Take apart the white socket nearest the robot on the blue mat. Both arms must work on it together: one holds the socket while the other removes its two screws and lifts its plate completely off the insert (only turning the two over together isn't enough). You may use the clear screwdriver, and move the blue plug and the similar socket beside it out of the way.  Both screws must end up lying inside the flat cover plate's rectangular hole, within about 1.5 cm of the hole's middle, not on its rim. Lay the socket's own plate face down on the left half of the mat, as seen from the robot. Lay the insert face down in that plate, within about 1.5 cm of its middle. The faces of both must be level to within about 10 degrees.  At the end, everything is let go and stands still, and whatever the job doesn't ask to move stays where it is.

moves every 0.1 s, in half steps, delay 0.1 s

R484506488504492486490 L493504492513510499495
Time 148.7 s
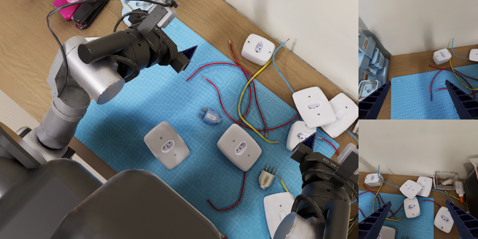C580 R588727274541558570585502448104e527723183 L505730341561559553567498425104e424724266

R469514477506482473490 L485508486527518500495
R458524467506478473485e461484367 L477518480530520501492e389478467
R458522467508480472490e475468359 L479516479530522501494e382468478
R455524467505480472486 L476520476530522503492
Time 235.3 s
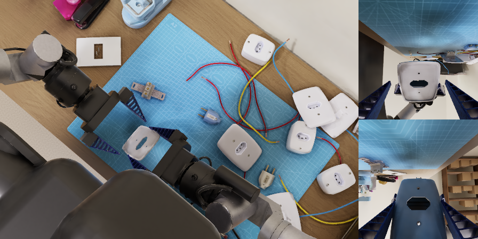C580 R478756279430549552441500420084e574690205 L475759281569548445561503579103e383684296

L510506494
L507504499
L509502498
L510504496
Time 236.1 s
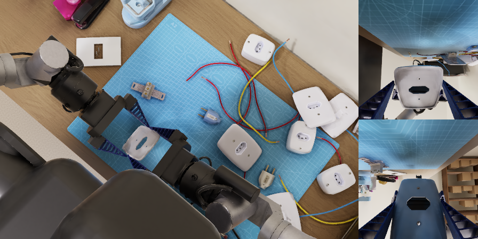C580 R478756279430549552441500419084e574690205 L477760279569548445561503579083e384686296

L501498502500502500486
L500498500500502500486
L500500500500500500486
hold
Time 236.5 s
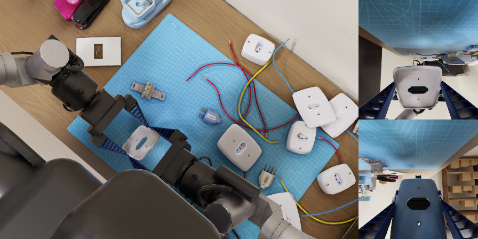C580 R478756279430548552441500420084e574690205 L478760280568548445561503579083e384686296

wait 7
R500500500500500500520
R500500500500500500520
R500500500500500500514
hold
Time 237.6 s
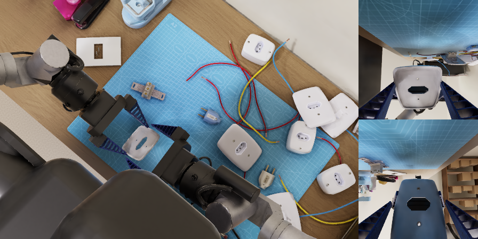C580 R478756279430549552441500420102e574690204 L478760279568548445561503579083e384686296

hold
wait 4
R521486484
R542472469
R546466468
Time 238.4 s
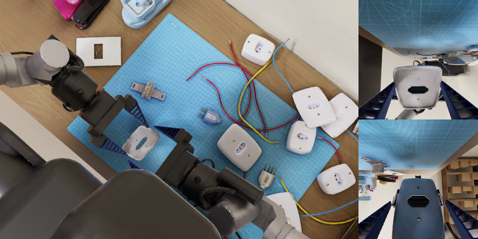C580 R482754276430550552441501419102e576690198 L478760279568548445561503579083e384686296

R543462467
R549460468
R546464468
R546472462500502500500 L497508503508500509490
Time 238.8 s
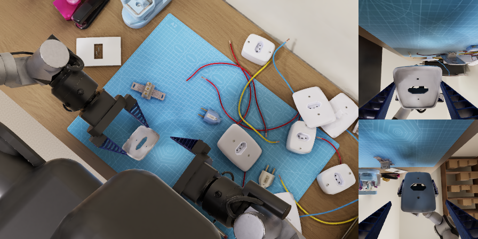C580 R492747268430549552441500419102e578688181 L478760279568548445561503579083e384685297

R548476458499502498500 L494516502516500518490
R545480458497500497500 L494514500516502518490
R544488456496500495500 L497514500514502517490
R547496451496500493500 L498516501516500518490
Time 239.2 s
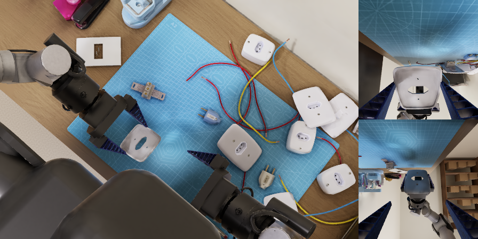C580 R502744259431552551440500420102e579681169 L476764281561563452560503580083e384679300

R543500452496500493500 L497512500516500518490
R543500452495500494500 L497512500516502518490
R546500449495500494500 L497514500516502518490
R546502452495500494500e490466455 L498512501516502515490
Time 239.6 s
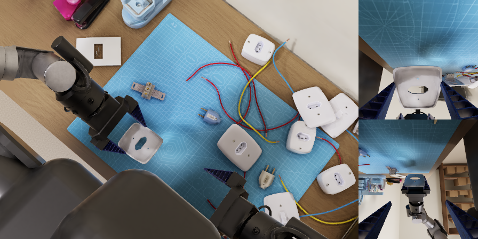C580 R512744248434557549441500420102e579674160 L475768282551577461559502581083e387674305

R523500475e492484473 L496516501518502521490
R506498495 L494522502522502526490
L497522503524502527490
L499520498524502527490
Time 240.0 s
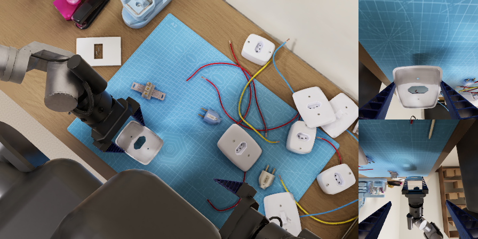C580 R515744245435559548441500420102e578670156 L473774283535590474559500581083e392675309

L498520501524502527490
L498520501522500526490
L498526501520500523490
L498532501517502520490
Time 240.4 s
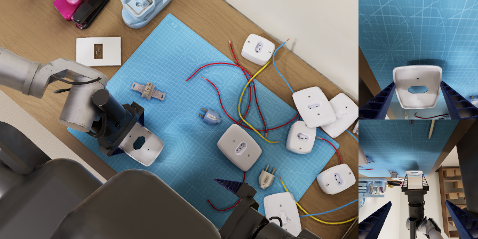C580 R515744245435559548441500420102e578670156 L472779284516598490559498581083e398685309

L500526503509500511490e521542487
L500518500e504522489
L498510501
hold
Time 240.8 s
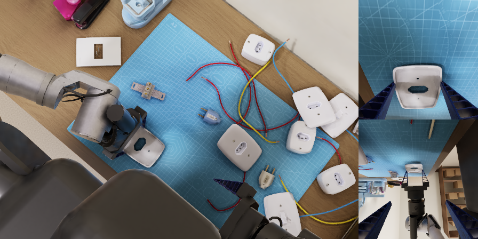C580 R515744245435559548441500419102e578670156 L472783284512599494559498581083e401691307

L500500500500502500522
L500500500500502500522
L500500500500500500515
hold
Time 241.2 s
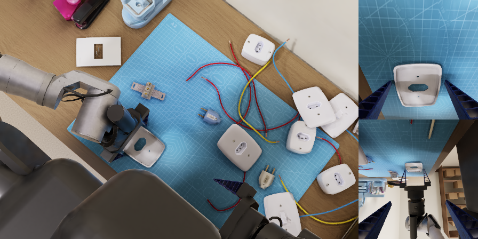C580 R515744245435559548441500419103e578670156 L472783284512599494559498581102e401691307

hold
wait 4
L500486500
L500476500
L503474503
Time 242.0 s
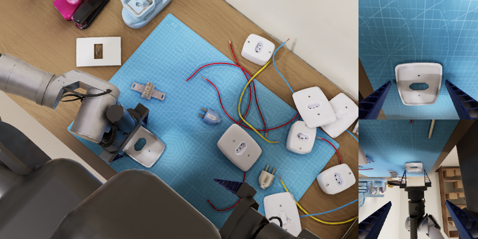C580 R515744245435559548441500419103e578670156 L471781284512599494559498581103e401690308

L503478503
L500480503
L500484503
L501486504
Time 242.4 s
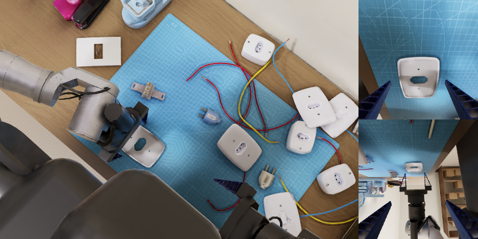C580 R515744245435559548441500419103e578670156 L471777284512599494559498581103e401688309

L503486503
L501486502
L501488502
L500494503
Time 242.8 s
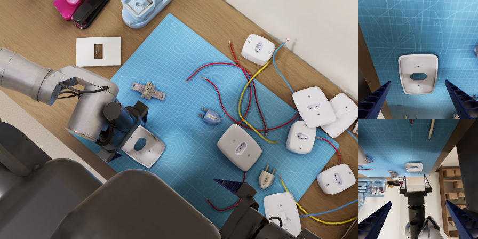C580 R515744245435559548441500419103e578670156 L472775284512599494559498581103e401687310

L501496504
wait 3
L509478532
L517458559
L525460577502496499492
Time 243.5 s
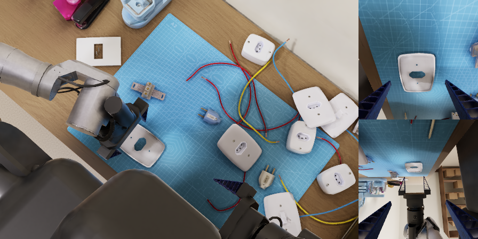C580 R515744245435559548441500419103e578670156 L473770289511599493559499581103e401684311

L522472571500492497492
L516482555500492497495
L515494556499488496480
L514500559496484495481
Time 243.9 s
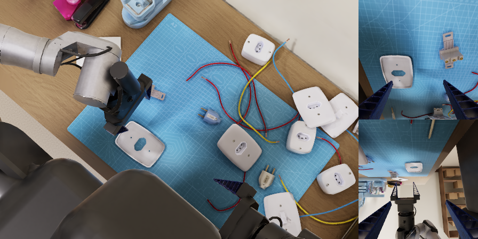C580 R515744245435559548441500419103e578670156 L477766301514599492554499584087e402678314

L512502559497484497490
L508502533500490497500e496508495
L505502527500492497478e495510494
L504506523496492498478
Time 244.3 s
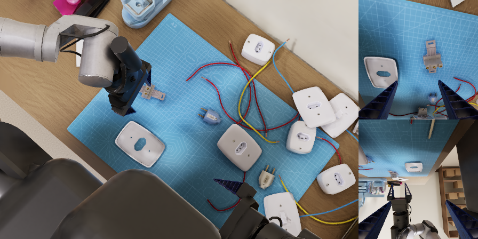C580 R515744245435559548441500419103e578670156 L478766309516598493547499588067e402678314

L504506526497490497488
L504504520499492498500
L503504516499494498500
L505502514
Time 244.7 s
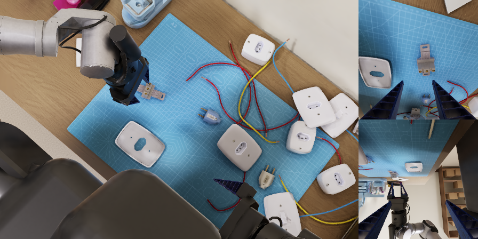C580 R515744245435559548441500419103e578670156 L479767314518598493541499591055e401678314

L505502512499496498500
L505502512
L506502513499496498500
L505502509
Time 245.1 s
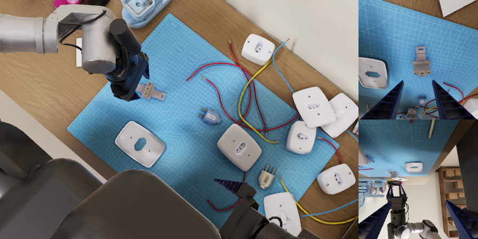C580 R515744245435559548441500419103e578670156 L479768317518598492539500592055e402679314

L504500505
L504500499
L504500499
hold
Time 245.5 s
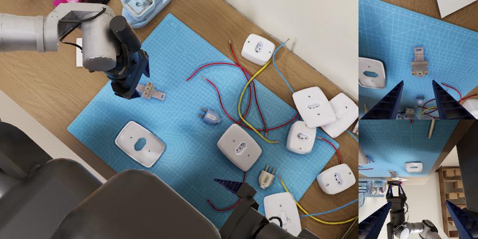C580 R515744245435559548441500419103e578670156 L479768317518598492538500592055e402679314

hold
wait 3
L505520503499496498500
L511542504499492498500
L502552499498494501500
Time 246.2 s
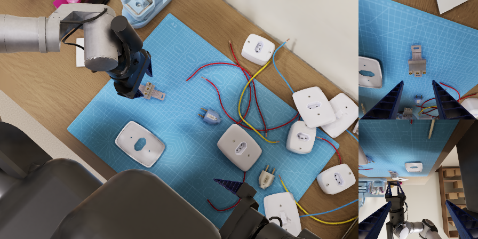C580 R515744245435559548441500419103e578670156 L482771318520598493536499593055e403681314

L495546494
L493528495
L495520497
L496520498
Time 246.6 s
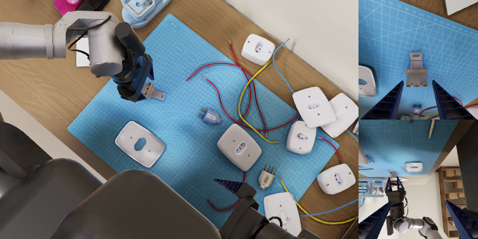C580 R515744245435559548441500419103e578670156 L482777318520598493535500594055e404685312

L495516497500498503465
L493508495498498501465
L493504495498500501479
L495504497500500500484
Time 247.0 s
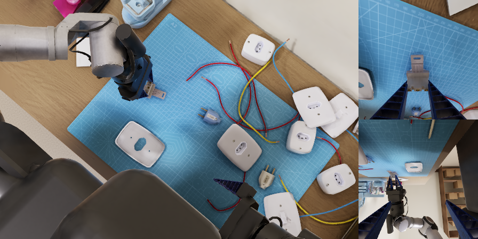C580 R515744245435559548441500419103e578670156 L482779318520598493535500594037e405686312

L493504498501500502484
L493504498500500503484
L493504498
L493504498
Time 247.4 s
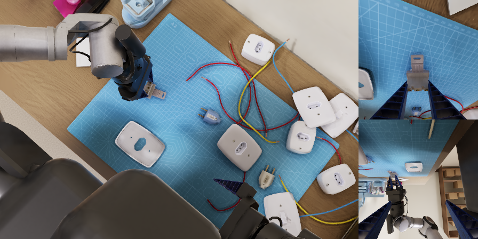C580 R515744245435559548441500419103e578670156 L482779318520598493534500594037e405686312

L495502497
L495502497
L496482498
L496462498
L507468502
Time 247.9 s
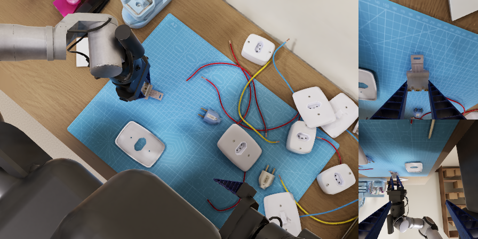C580 R515744245435559548441500419103e578670156 L479777317518598492535501594037e404685312

L514482507
L511492504
L511492504
L510492505
L511492504
L508494503
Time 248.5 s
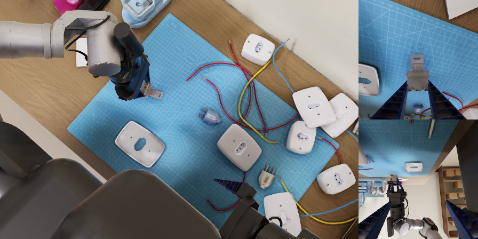C580 R515744245435559548441500419103e578670156 L480775317519598493535500594037e404684313

L504496502
hold
hold
L496494471
L494490441
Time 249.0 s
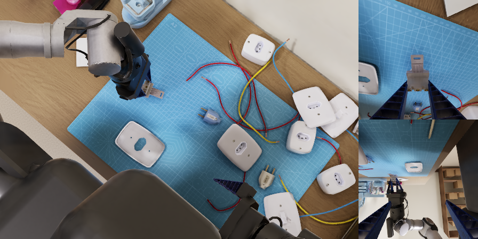C580 R515744245435559548441500419103e578670156 L481774316520598494534499594037e403684313

L492492433
L488496431498506501490
L485496428498510501490
L486498430498510501490
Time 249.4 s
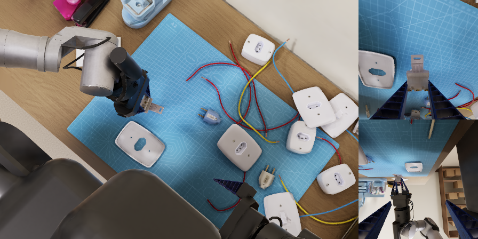C580 R515744245435559548441500419103e578670156 L480772302520598493537499593037e401684311

L486502435498516501490
L489506435498520501490
L490508443498518501490e497524484
L493506458497512500490e495520486
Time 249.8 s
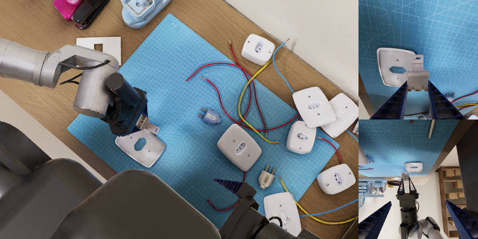C580 R515744245435559548441500419103e578670156 L478772291518598490548500588037e400686310

L495504470500510500490
L496504474500512500490
L495504470498512501490
L496504477498508501490
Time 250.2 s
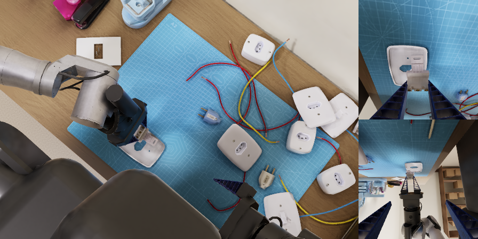C580 R515744245435559548441500419103e578670156 L477773286518598489554500584037e400688308

L499504480500508500490
L497504484500508500490
L495502483500506500490
L497502484500506500490
